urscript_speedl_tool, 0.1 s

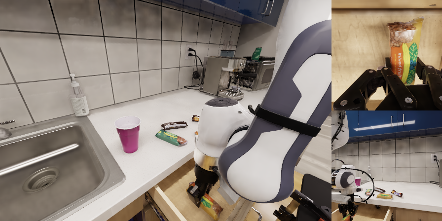R 128 451 279, 0 100 -2, -76 -1 -65, 43. Camera 541, 1 42 91, 100 -2 0

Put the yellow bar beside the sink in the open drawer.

speedl(in_tool([-0.001, 0.002, 0.035, 0.00, 0.00, 0.00]), a=5)
rq_move(248)
